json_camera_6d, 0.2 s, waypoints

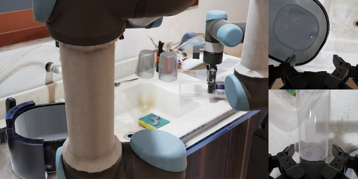R 303 -9 1498, -1 92 39, 14 -39 91, 85. L -132 8 1083, 0 92 40, 67 -29 68, 85. Camera 636, 0 -92 -40
{"right": {"position": [0.303, -0.009, 1.498], "rotation": [-0.990, -0.063, 0.130, 0.144, -0.389, 0.910], "gripper": 0.085}, "left": {"position": [-0.132, 0.008, 1.083], "rotation": [-0.745, -0.268, 0.611, 0.667, -0.294, 0.684], "gripper": 0.085}}

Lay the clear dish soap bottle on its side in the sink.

{"right": {"position": [0.302, -0.001, 1.502], "rotation": [-0.990, -0.062, 0.129, 0.143, -0.392, 0.909], "gripper": 0.045}, "left": {"position": [-0.132, 0.008, 1.083], "rotation": [-0.746, -0.266, 0.610, 0.666, -0.297, 0.684], "gripper": 0.085}}
